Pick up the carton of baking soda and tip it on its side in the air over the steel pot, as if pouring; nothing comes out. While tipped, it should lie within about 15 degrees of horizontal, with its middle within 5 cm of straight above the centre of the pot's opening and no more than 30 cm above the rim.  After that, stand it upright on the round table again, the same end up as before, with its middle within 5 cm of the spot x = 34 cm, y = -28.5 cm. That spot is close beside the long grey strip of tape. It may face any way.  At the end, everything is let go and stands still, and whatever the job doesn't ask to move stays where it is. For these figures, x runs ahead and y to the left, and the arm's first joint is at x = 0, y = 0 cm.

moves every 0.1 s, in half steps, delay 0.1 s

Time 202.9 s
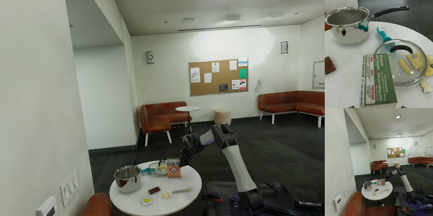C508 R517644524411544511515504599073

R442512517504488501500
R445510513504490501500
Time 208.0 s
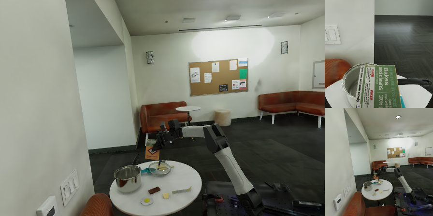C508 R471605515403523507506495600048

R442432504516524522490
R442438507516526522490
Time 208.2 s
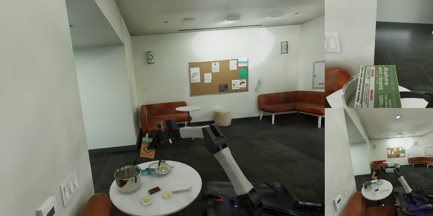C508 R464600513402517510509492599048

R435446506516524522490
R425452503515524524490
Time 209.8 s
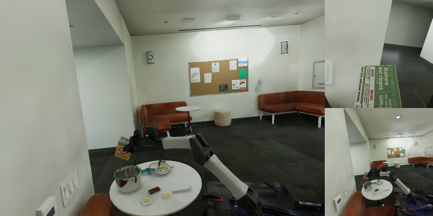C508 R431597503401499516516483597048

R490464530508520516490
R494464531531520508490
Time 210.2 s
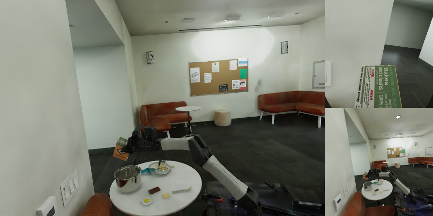C508 R429597502401498516516477596048

R505466534603528493490
R510474533618528486490
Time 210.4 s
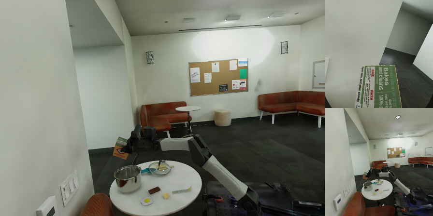C508 R428596503401496517517457589048

R516472532626530482490
R520458533629530485490
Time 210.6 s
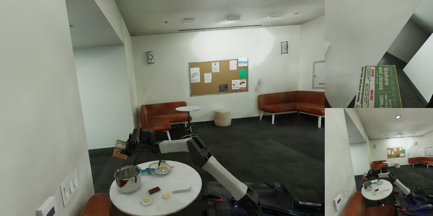C508 R427601503401500516512435575048

R525436534632530487490
R526418532628528494490
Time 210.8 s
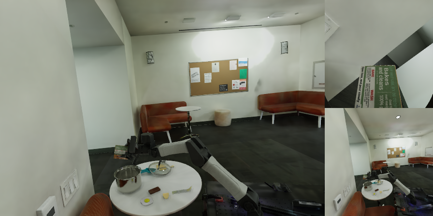C508 R426604504401503516506417555048

R528412529620528497490
R528416526588524503490
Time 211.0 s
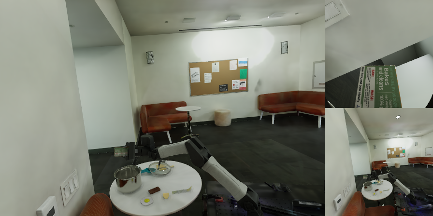C508 R426602505401502517503405532048

R528424523560522507490
R527430520540520510490
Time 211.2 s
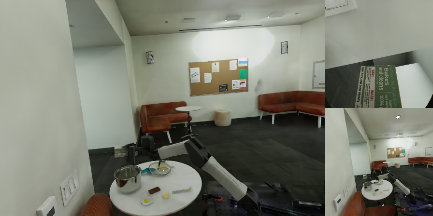C508 R427601506401501517502402518048

R526436519529520512490
R526440519522520511490
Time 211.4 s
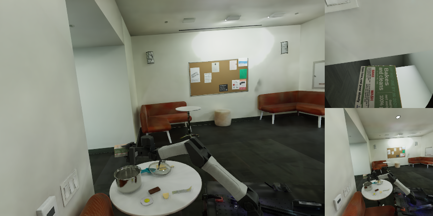C508 R427600506401501517502401514048

R526444519519518512490
R524444518514516511490
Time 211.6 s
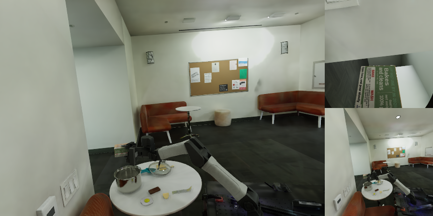C508 R427600507402500520502401511048

R520442513512514511490
R518442509509510512490
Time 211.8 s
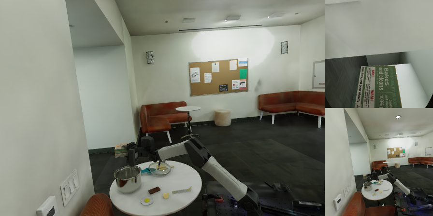C508 R428600508403499523503400509048

R515446504507506510490
R508460499504502508490
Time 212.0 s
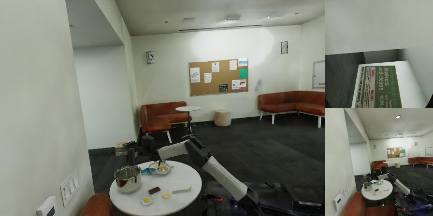C508 R429595509403496525506400506048

R504482498
R498506499
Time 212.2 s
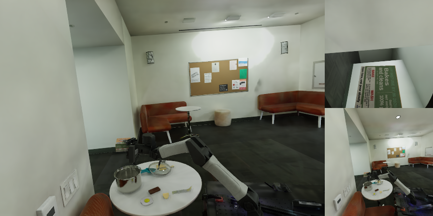C508 R430589508404491526510401503048

R494526501495498496490
R493534502493498492490
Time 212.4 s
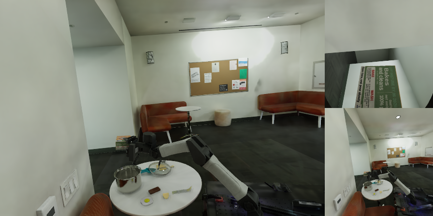C508 R430588508404490525511401503048

R493534502493498492490
R493534502495498494490
R493532502495498494490
R493532502495498494490
R493532502495498494490
R493530502495498494490
R494528501495498494490
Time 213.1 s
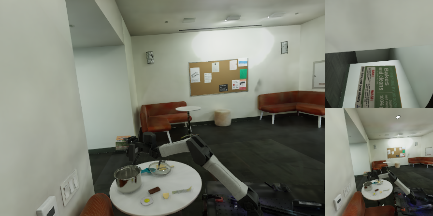C508 R430589508404491525510401503048

R494526501495498496490
R494522501
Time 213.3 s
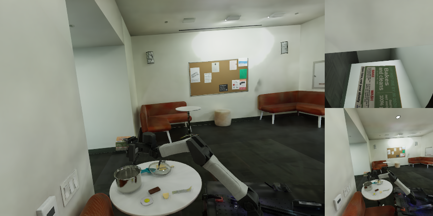C508 R430590508404492526509401504048

R496518502
R496516502
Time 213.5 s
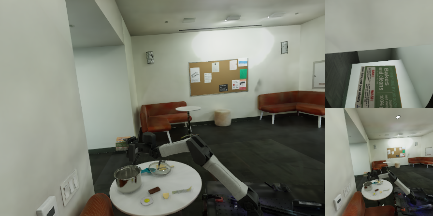C508 R430590508404492526509401505048

R496516502
R494516501
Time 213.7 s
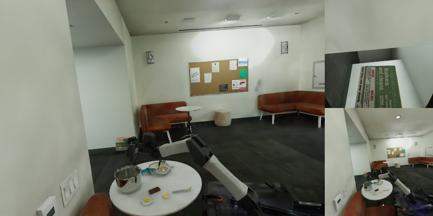C508 R430590508404492525509401505048

R497512500
R497506500
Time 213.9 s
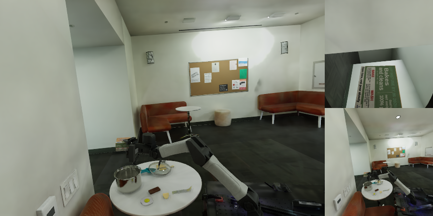C508 R430592508403494525508400506048

hold
R501492498
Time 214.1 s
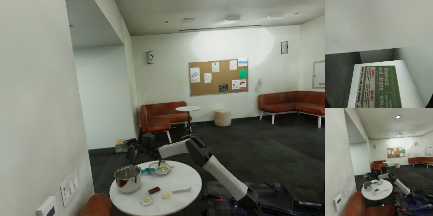C508 R429593508403494525508400506048

R501490498
R501490498
R503490500
R503490500
R503490500
R501490498
R501492498
R501490498480498507490
R501490498455496513490
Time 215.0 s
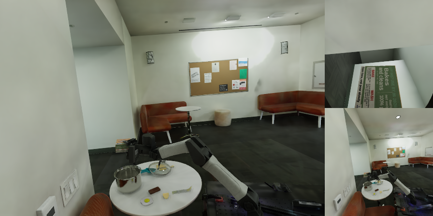C508 R429593508403494525508401508048

R502490501427492520490
R503486500408490526490
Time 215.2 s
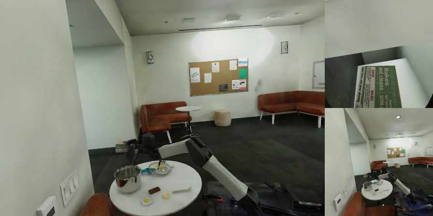C508 R429595508403494525512403522048

R501478498394488531490
R502464497388486533490
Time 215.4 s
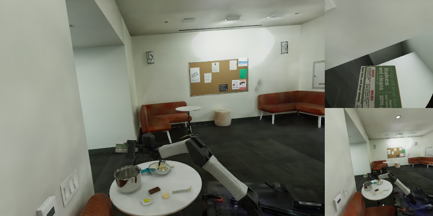C508 R429598507403496524515412546048

R504456501385488536490
R508462506384488535490
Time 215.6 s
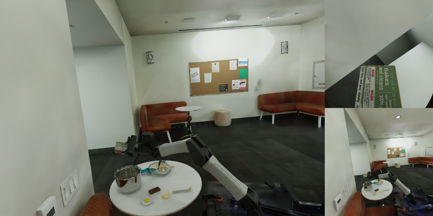C508 R428594505403492523522434572048

R507476510393490529490
R506496509398488523490
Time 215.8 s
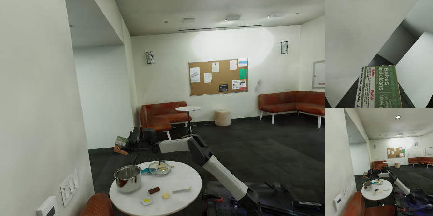C508 R429591505403489523526450583048

R519514504424492511490
R534524498447494497490
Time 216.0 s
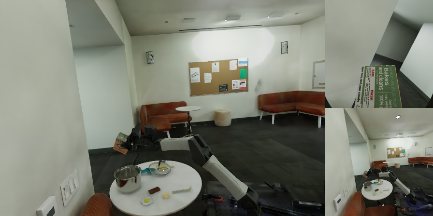C508 R429589506404488524526469591048

R560526493464494488490
R587504488474496485490
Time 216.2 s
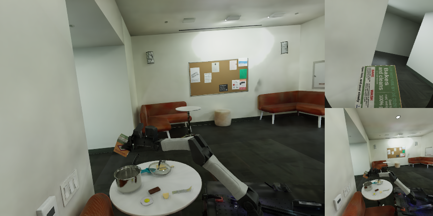C508 R431599506403495523524478595048

R587456488485496494490
R594410488496498502490
